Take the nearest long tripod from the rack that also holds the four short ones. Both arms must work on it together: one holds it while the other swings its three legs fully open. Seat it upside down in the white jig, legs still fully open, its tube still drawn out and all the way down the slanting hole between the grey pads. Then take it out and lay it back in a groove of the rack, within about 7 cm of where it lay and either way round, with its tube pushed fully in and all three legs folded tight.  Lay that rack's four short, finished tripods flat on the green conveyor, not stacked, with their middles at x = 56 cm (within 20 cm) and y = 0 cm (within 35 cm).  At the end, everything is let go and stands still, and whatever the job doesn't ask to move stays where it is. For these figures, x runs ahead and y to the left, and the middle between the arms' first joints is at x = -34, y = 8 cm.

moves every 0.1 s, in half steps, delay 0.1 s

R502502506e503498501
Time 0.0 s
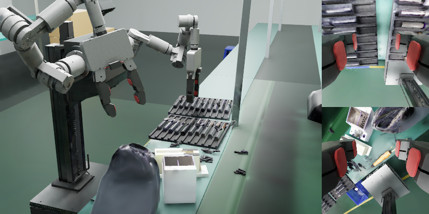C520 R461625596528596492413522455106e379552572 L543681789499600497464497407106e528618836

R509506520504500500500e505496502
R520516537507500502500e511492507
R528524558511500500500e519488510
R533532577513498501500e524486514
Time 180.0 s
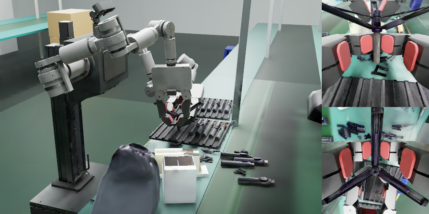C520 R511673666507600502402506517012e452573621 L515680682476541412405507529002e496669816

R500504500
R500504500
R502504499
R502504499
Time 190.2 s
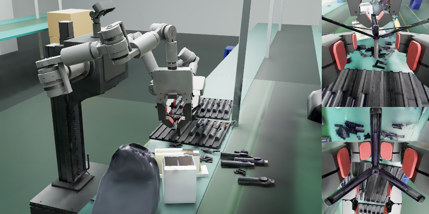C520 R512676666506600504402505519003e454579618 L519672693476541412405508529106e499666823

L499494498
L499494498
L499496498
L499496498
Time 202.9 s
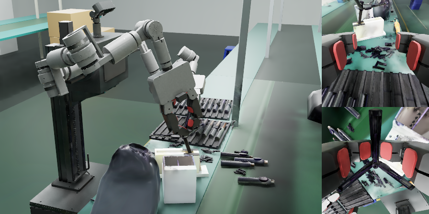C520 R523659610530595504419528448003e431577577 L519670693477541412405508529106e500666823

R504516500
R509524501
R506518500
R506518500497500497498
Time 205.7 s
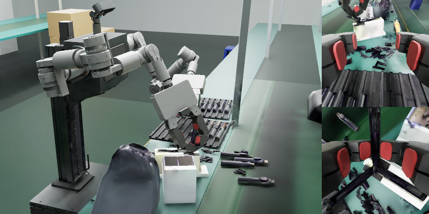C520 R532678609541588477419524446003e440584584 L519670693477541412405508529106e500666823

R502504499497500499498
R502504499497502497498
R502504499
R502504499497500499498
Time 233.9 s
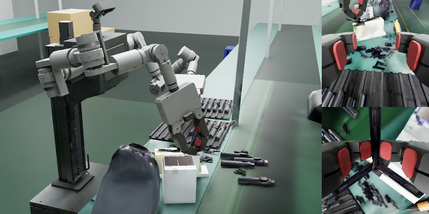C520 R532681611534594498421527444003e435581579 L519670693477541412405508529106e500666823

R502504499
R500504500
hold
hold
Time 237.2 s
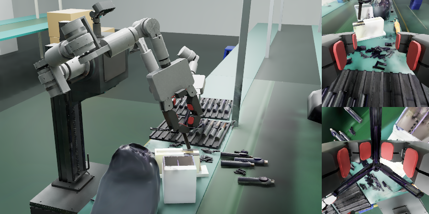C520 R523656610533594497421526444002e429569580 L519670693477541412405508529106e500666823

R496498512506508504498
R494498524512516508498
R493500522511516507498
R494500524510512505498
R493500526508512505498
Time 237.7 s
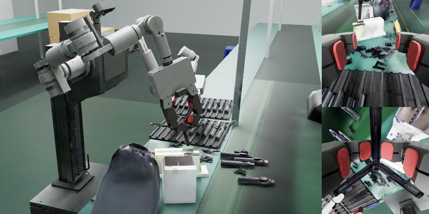C520 R523655613530595501415527454002e431568582 L519670693477541412405508529106e500666823

R495500527508514505498
R495500527508512505498
R495500527508510505498
R494502530508510505498
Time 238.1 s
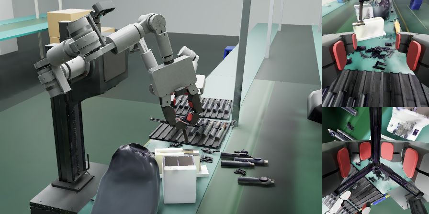C520 R522655619526596504411526463002e433568585 L519670693477541412405508529106e500666823

R494502530508510504498
R493502528506510504498
R495502527506510504498
R497500520505506502498
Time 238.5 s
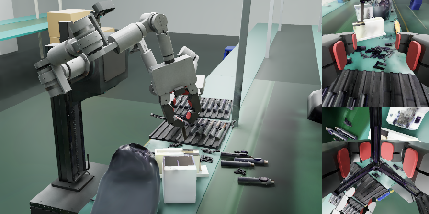C520 R520656624524597507408525470002e435568587 L519670693477541412405508529106e500666823

R496502518505504502498
R496504523506506504498
R495504527506508504498
R496504529506508504498
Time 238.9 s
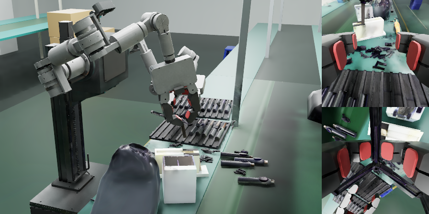C520 R520656629522597510406524476002e436568588 L519670693477541412405508529106e500666823

R496504529506510504498
R495504527506508504498
R495504527506508504498
R494506530506508504498
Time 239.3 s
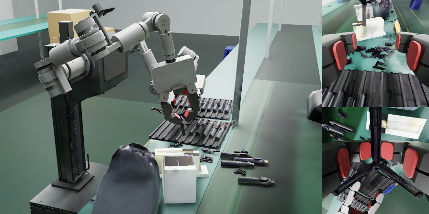C520 R519657635520597513404522483002e438569590 L519670693477541412405508529106e500666823

R494506530505508502498
R495506527505508502498
R495506527506508504498
R495508527506508504498
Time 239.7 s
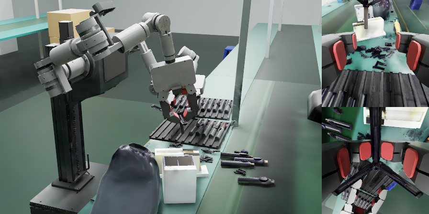C520 R517658640518597515402520490002e439569591 L519670693477541412405508529106e500666823

R497504520505506502498
R497506520505506502498
R496508525505506502498
R495510527506508504498
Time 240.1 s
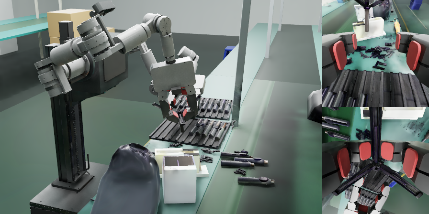C520 R517659644517597518402518495002e440570592 L519670693477541412405508529106e500666823

R493510526506508504498
R493510528506508504498
R495508527506508504498
R495510527508510504498
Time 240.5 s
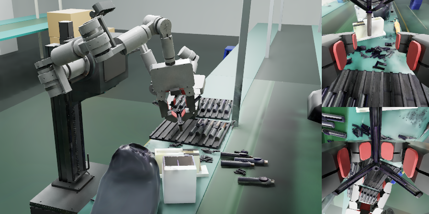C520 R515661651515597521401515502002e441571593 L519670693477541412405508529106e500666823

R494512525508510504498
R494512525506508504498
R494512525506508504498
R494512525506508504498
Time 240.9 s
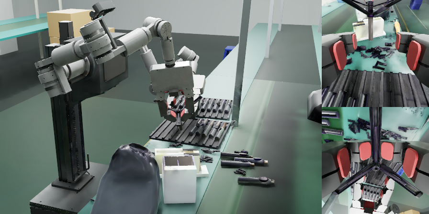C520 R515663655515596525401513509002e442572593 L519670693477541412405508529106e500666823

R496510518505508502498
R497510516505508502498
R495510517506508504498
R495510515506508504498
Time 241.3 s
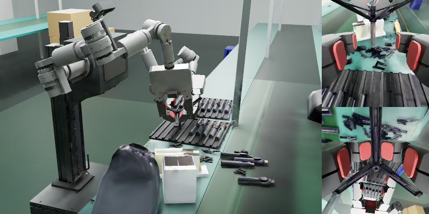C520 R513666661513595528402510515002e442574592 L519670693477541412405508529106e500666823

R495508515505506502498
R498508511505506502498
R498508511505506502498
R497508510503504503498
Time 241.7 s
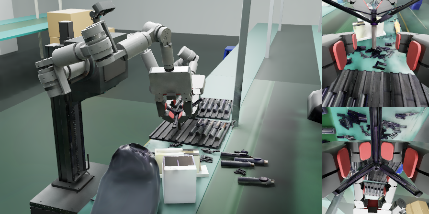C520 R513667663513594530402507520002e442575592 L519670693477541412405508529106e500666823

R496506508503504503498
R498504507
R498504507
R498506507503502501498
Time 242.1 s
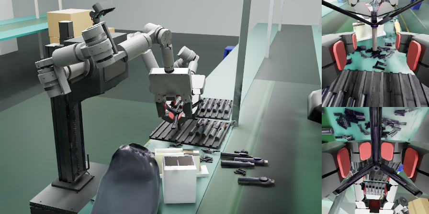C520 R512668664512594532403505523002e442576591 L519670693477541412405508529106e500666823

R498506505
R498504505503504501498
R500504504
R500504504
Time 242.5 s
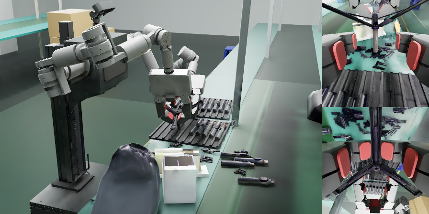C520 R512669666512594533403504524002e442576590 L519670693477541412405508529106e500666823

R499504503501502502498
R500502504
R500502504
R499504503502502499498
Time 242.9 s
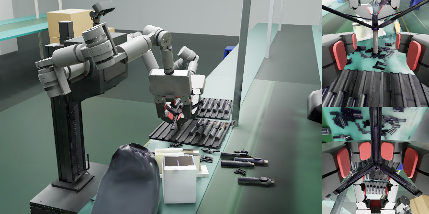C520 R512670666512593534403503526002e442577590 L519670693477541412405508529106e500666823

R499504503
R500504504501502502498
R500504504
R499504503503502501498
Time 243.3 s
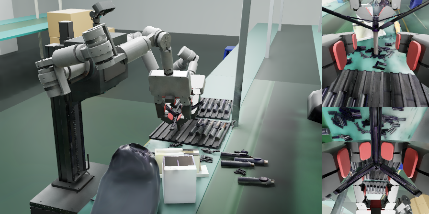C520 R512671667512593534404503527002e442577590 L519670693477541412405508529106e500666823

R497502503
R499502503
hold
hold
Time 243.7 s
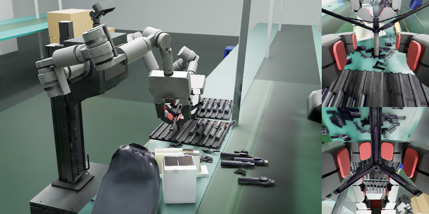C520 R511671668512593535404502528002e442578590 L519670693477541412405508529106e500666823

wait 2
L497510492
L495520487497500503500
L496516489
L494506485496498501500
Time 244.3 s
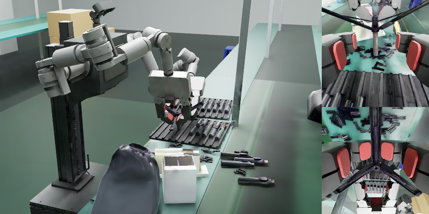C520 R511671668512593535404502528002e442578590 L518673691476540412405507529106e498667822

L494500479496498501500
L494492477495500504500
L495486481495500504500
L496480484
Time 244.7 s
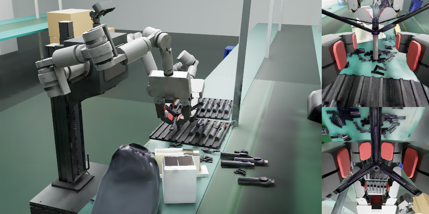C520 R511671668512593535404502528002e442578590 L517672687476537410404506528106e497668820

L495476487
L497484492
L498484494
L497478492
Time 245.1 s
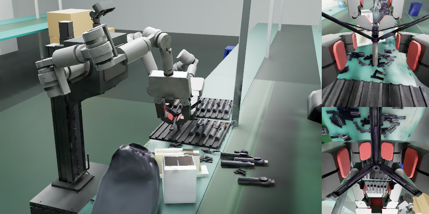C520 R512671668512593535404502528002e442578590 L516668685476536410404505528106e498668818

L499482492
L499480492
L497476492
L498482494
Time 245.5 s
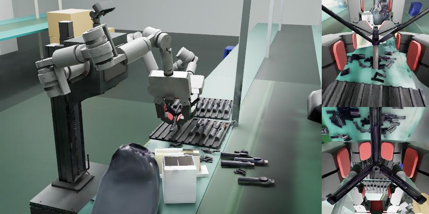C520 R512671668512593535404502528002e442578590 L516664684476536410404505528106e499666817

L497482492
L498478490
L500484494
L498484494499500498493
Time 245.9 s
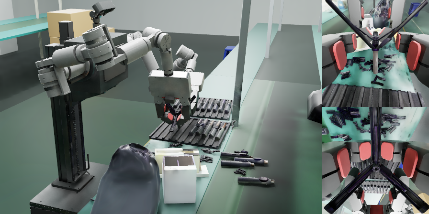C520 R512671668512593535404502528002e442578590 L515660682476536410404506528106e501665815

L497480492500500500493
L498482490500500500487
L498486490500500500487
L497492491500500500487
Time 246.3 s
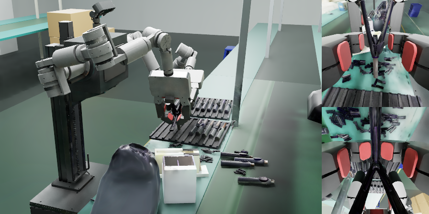C520 R512671668512593535404502528002e442578590 L514656680476536410404506528078e503663813

L496494489500500500487
L499496492500500500487
L499498492500500500487
L499500492500500500493
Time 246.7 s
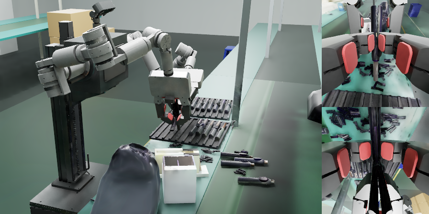C520 R511671668512593535404502528002e442578590 L514655678476536410404506528036e503663812

L497500492500500500487
L500500494500500500496
L500502494500500500491
L498502494500500500496
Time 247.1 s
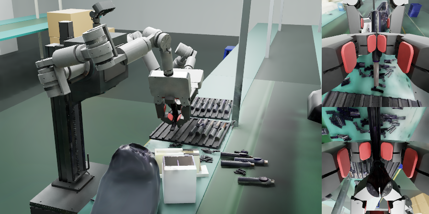C520 R511672668512593535404502528002e442578590 L513655677475536410404506528002e503663811

L498500494
L498500494
L499502496
L500502496
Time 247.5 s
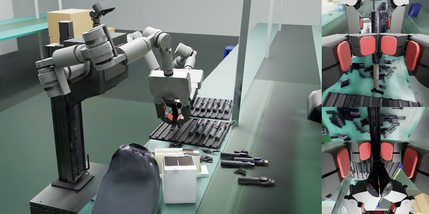C520 R511672668512593535404502528002e442578590 L513655676475536410404506528001e503663810

L500500496
L499500496
hold
L500502496
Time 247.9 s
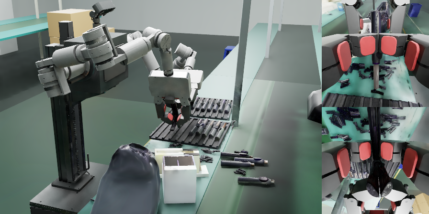C520 R511672668512593535404502528002e442578590 L513656675475536410404506528001e503663809

L500502496
L499502496
L499502496
hold
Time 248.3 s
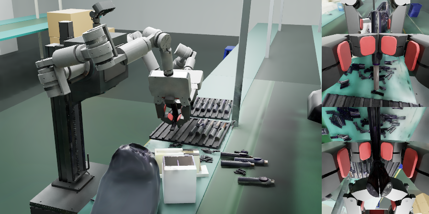C520 R511672668512593535404502528002e442578590 L512656674475536410404506528001e503663809

L501500497
L500502496
hold
hold
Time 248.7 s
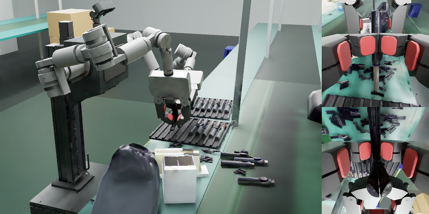C520 R511672668512593535404502528002e442578590 L512656674475536410404506528001e503663808

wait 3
L501498504
L500498506
L500498506
L502498506
L502498506
L500498504
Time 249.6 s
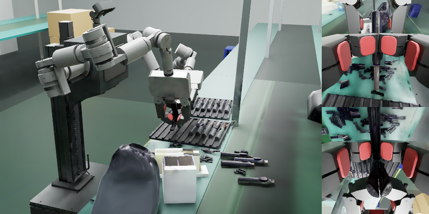C520 R511672668512593535404502528002e442578590 L513656674476535410404506528001e503663809

L500498504
hold
L501498504500500500540
L501498504500500500540
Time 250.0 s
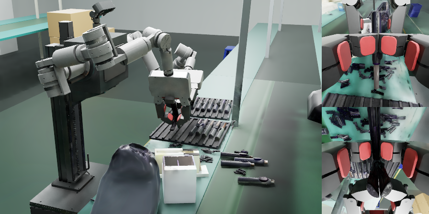C520 R511672668512593535404502528002e442578590 L513655675476535410404506528002e503663809

L501498504500500500540
L500500506500500500540
L500500506500500500540
L501500504500500500534
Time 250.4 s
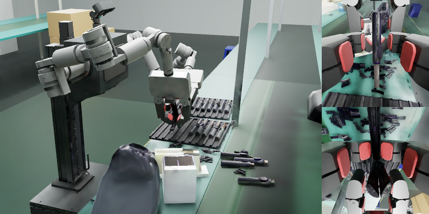C520 R511672668512593535404502528002e442578590 L513655676476535410404506528073e503663810

L501500502500500500528
L499500503500500500511
L500502504
hold
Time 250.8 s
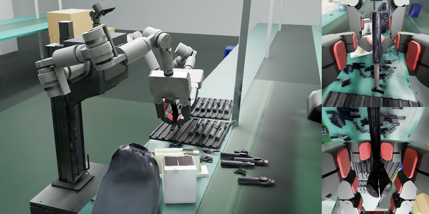C520 R511672668512593535404502528002e442578590 L513655676476535410404506528106e503663810

hold
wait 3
L499502496500500500493
L497502491500500500487
L497502491
